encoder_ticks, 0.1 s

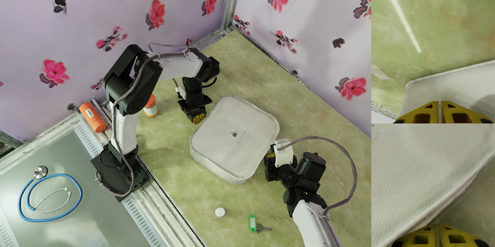R joints 30 115 67 1 -24 -26, 392 7 60, 32 67 -66, 91 -41 2, 0. L joints 3 108 71 -67 22 -71, 284 261 62, -19 -40 -90, 97 -22 -11, 0. Camera 30 2 837, 25 32 -91, 78 -62 0
2393,3360,2814,2064,1774,1757,0,2081,3276,2861,1288,2304,1239,0

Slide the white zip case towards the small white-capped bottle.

2383,3362,2829,2013,1707,1713,0,2069,3227,2846,1326,2351,1235,0
